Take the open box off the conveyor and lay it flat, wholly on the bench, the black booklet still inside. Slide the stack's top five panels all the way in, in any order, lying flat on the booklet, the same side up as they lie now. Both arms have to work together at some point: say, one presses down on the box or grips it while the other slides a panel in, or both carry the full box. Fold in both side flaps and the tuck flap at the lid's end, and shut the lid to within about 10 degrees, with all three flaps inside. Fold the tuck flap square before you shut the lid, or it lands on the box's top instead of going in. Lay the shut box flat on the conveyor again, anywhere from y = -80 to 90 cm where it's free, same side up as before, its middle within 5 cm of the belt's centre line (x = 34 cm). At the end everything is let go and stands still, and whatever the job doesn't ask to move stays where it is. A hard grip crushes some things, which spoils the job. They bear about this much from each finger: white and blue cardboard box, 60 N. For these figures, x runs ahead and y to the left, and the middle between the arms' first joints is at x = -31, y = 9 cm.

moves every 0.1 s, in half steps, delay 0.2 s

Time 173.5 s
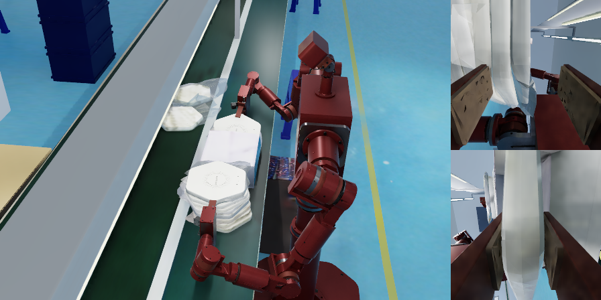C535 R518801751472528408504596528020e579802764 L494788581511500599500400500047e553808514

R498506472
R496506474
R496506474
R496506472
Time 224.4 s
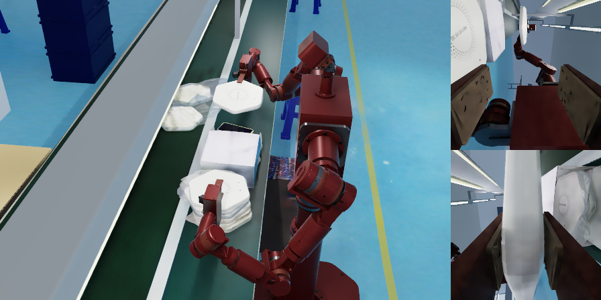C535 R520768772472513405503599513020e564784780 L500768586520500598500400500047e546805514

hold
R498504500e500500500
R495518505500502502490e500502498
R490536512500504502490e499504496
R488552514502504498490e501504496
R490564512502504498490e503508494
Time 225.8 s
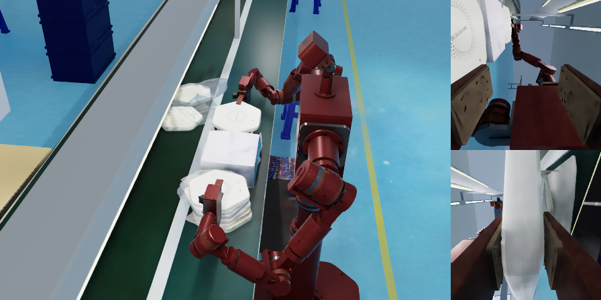C535 R520799775470514405502599514020e565787777 L500768586520500598500400500047e546805514

hold
hold
hold
hold
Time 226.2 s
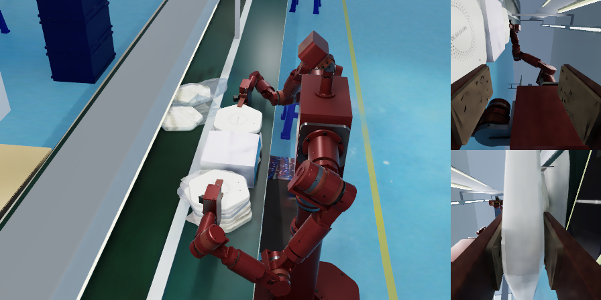C535 R521801774471514405503599513020e565788776 L500768586520500598500400500047e546806514

R498500488 L501512496
R497502476 L503522494500496500500
R496502472498498500490 L503524494
R496502472e514520482 L505524493
R496502472e518522481 L505524493500498500500
R498504472 L503524492500496500500
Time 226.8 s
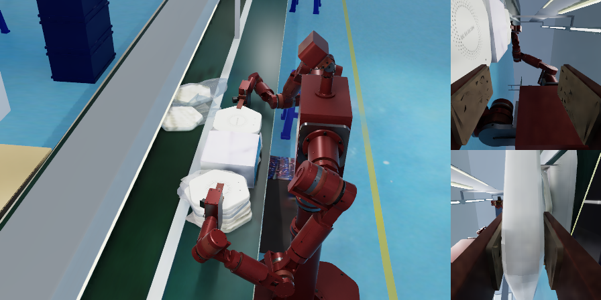C535 R520801770471513405502599513020e564791772 L500772584518499598500400499047e549807513

R498504472 L503524492
R499502478 L503520495
R497502478e519514491 L503520495500498500500
R496502474e525516492 L503522494500496500500
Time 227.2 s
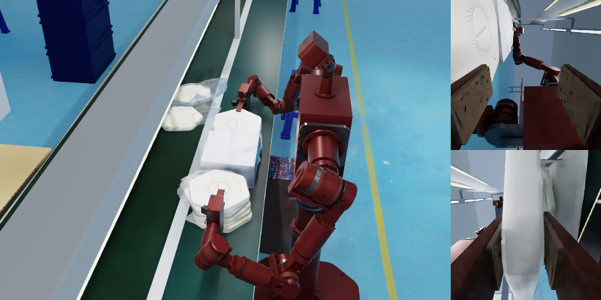C535 R519802764472513405502599513020e566795768 L501777583516500599500400500047e553808513

R498502472 L505524493
R496502474 L505524493500496498500
R496502474 L503524492
R496502472e523514491 L503526492
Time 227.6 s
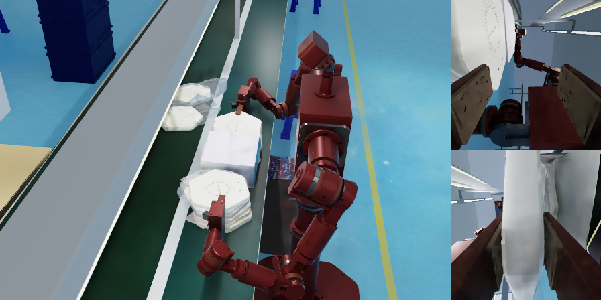C535 R519802759472513405502599513020e569799764 L502782581514500599500400500047e557808513

R496504472e532514496 L503524494500498500500
R499504480 L503518495
R497502478 L504520499
R496502474 L503524504500498500500
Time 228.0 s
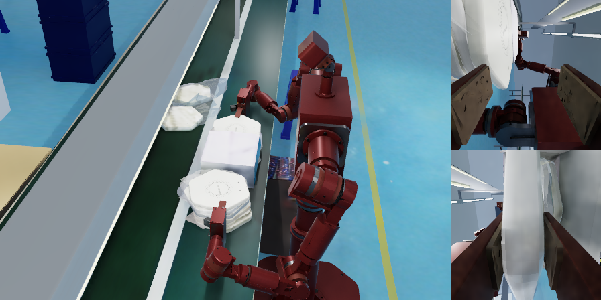C535 R518803753472513405502599513020e573802761 L502787579513500599500400500047e560809512

R496502472e526510496 L503524506
R496502472e532510500 L503524506
R498504472 L501524506
R496502472 L501524506
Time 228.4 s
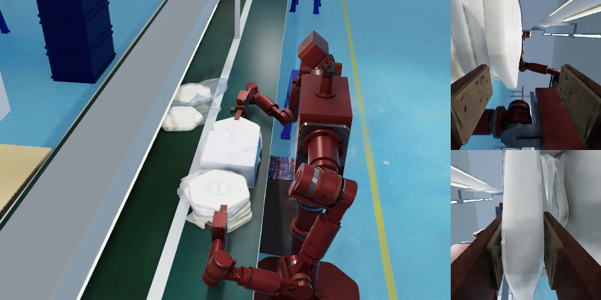C535 R517803747472512405502599512020e575804758 L503792580512500599500400500047e563810513

R496502472 L503524506
R497502480e518504499 L503520504
R497502480e523504503 L500508502
R498504474
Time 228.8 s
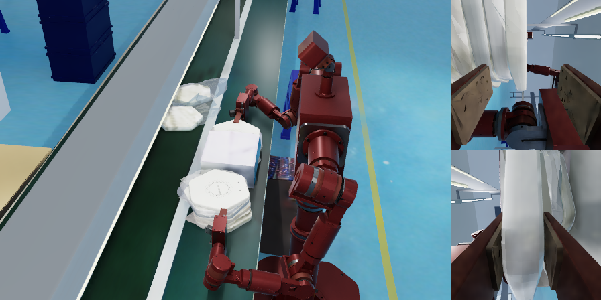C535 R516804742472512405502599512020e577806755 L503797581511500599500400500047e564810515

R496502472
R496502472
R496502472
R496502472e511506490
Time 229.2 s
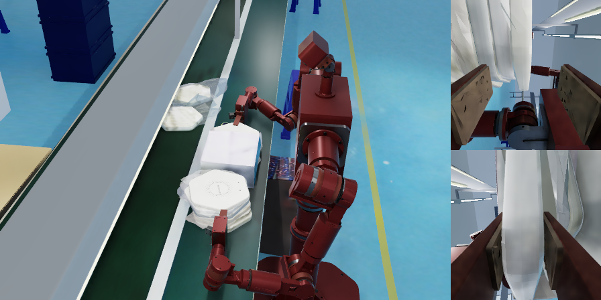C535 R515804737472513405502599513020e580807753 L503798581511500599500400500047e564810515

R496502474e511504492
R497502480
R497502478
R496504474
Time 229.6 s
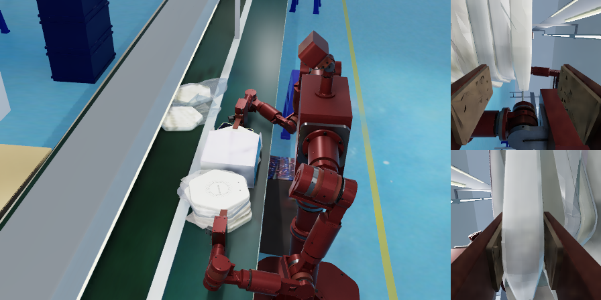C535 R515805731472513405502599513020e582809749 L503798581511500599500400500047e564810515

R496504472
R496502472
R496502474
R496504474
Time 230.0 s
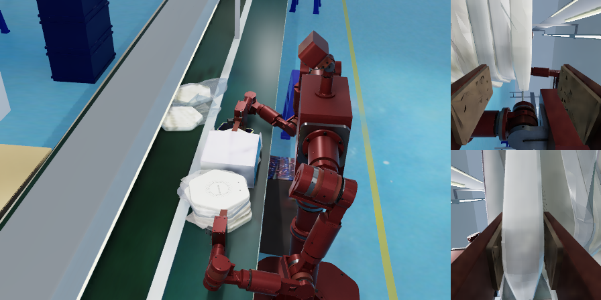C535 R514805726472513405502599513020e583810745 L503798581511500599500400500047e564810515

R496504472
R497502478
R499500490500498500521
R500500498500498500521
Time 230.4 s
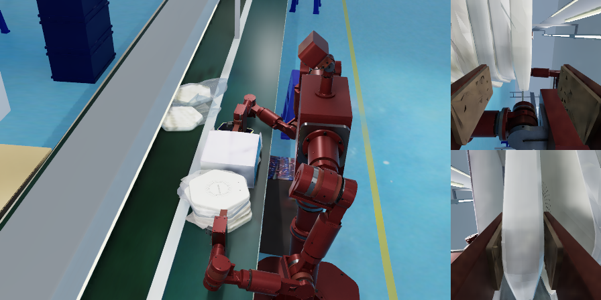C535 R513806720472513405502599513020e583811741 L503798581511500599500400500047e564810515

R500500500500500500509
hold
hold
hold
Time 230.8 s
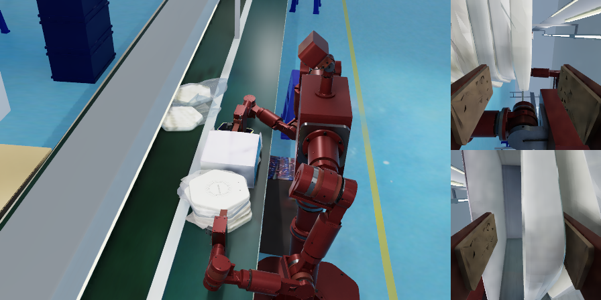C535 R513806719473513405502599513041e583811741 L503798581511500599500400500047e564810515

R500502502514500496500
R501504504527502490500
R499506504531502490500
R499506504531502490500
R501504504529502490500
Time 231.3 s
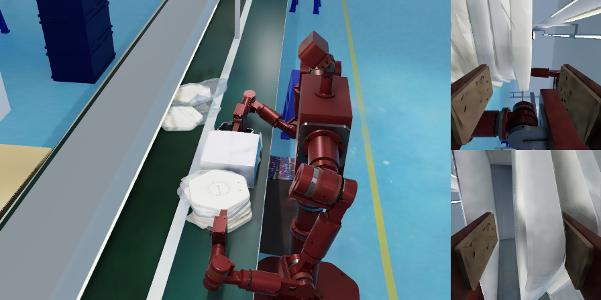C535 R514807719473523406506597522041e583811742 L503798581511500599500400500047e564810515

R501506504529502492500
R502504514518500496500
R503500524
R504500528
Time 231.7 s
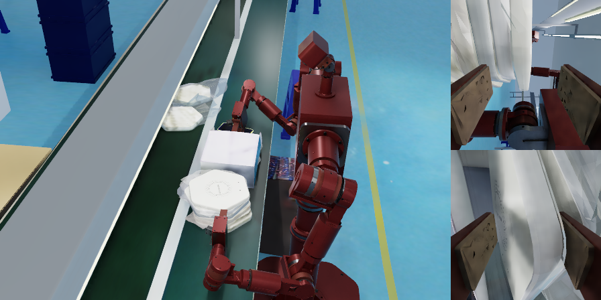C535 R513808721474547415514589545041e582809747 L503798581511500599500400500047e564810515

R502500528
R504500528
R504500528
R502488516
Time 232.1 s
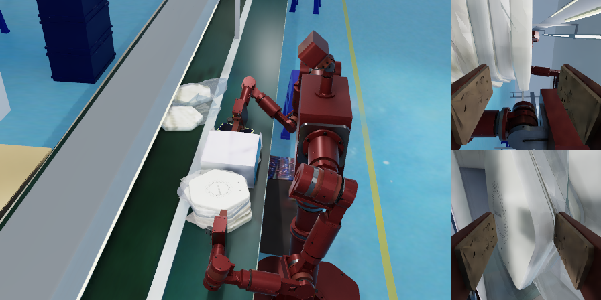C535 R514808726475548416514588546041e582808751 L503798581511500599500400500047e564810515

R501476504
R500474502
R500472502
R500472502
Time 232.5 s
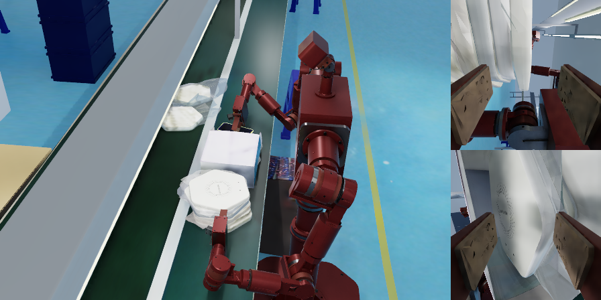C535 R515805729475547416514588545041e581807754 L503798581511500599500400500047e564810515

R500474502
R500484502
R500482500498498500500
R500476500
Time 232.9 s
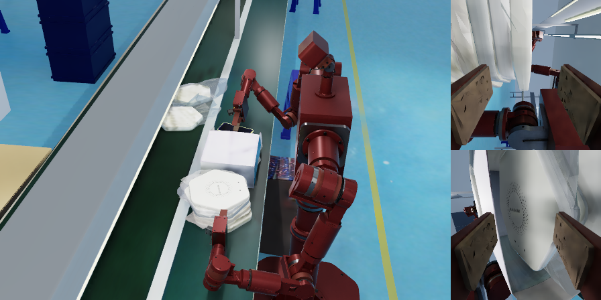C535 R515799730475547416514588545041e578806755 L503798581511500599500400500047e564810515

R500472500498498500500e497490519
R500472500496496503500e499490522
R500472500
R500474498496496501500
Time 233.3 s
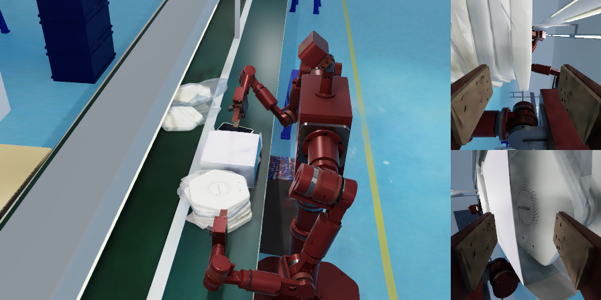C535 R515794730476546414513589544041e576804757 L503798581511500599500400500047e564810515

R500484500
R500482500
R502476498496496501500e499490518
R502472498496494501500e499488522
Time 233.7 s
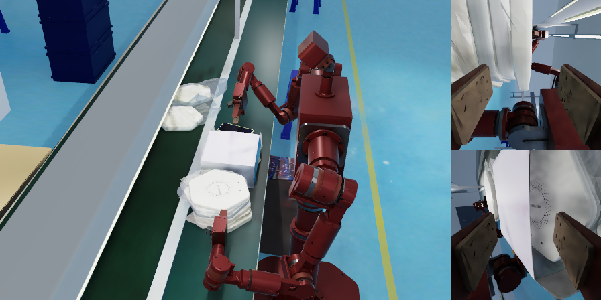C535 R515789729478544413511590542041e573802759 L503798581511500599500400500047e564810515

R502472498496496501500
R500476498496496501500
R500478500496496501500
R500480500
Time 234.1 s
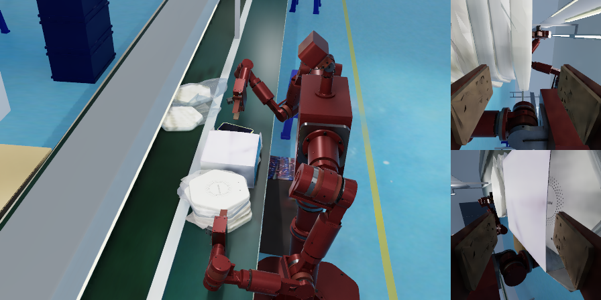C535 R515783729480541411509591540041e572800762 L503798581511500599500400500047e564810515

R500484498498498500460e502492516
R500484498498496500460e504492518
R502486500498498500486
R502488500498498502500
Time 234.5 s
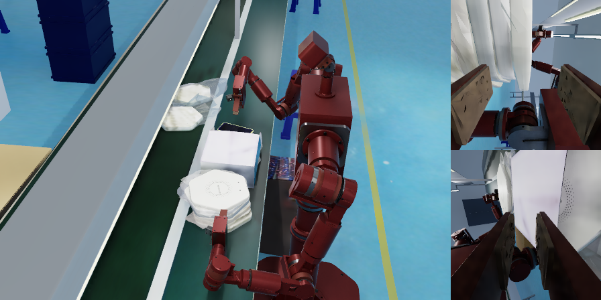C535 R515779729483539410508592538007e570798764 L503798581511500599500400500047e564810515

R500488500
R500488498498498500500
R500490498
R500492500e504496512
